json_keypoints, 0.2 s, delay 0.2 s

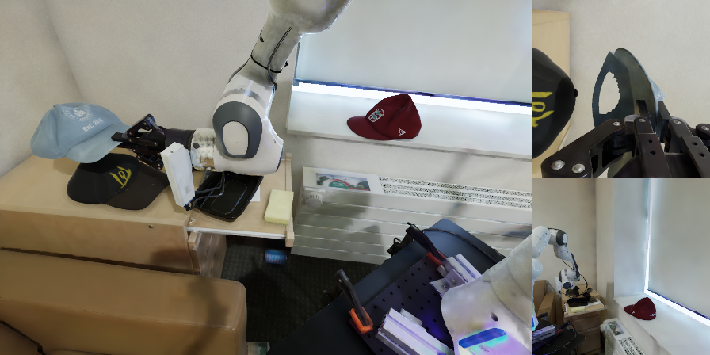R 642 390 193, 65 76 -3, -1 5 100, 9. Camera 81 410 506, 62 -46 -64, -55 -83 7
{"arm": {"points": [563.4, 298.9, 197.1, 641.8, 389.1, 179.1, 641.4, 390.6, 207.8]}}

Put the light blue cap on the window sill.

{"arm": {"points": [562.1, 296.4, 200.9, 640.5, 386.8, 187.9, 640.2, 387.7, 207.8]}}
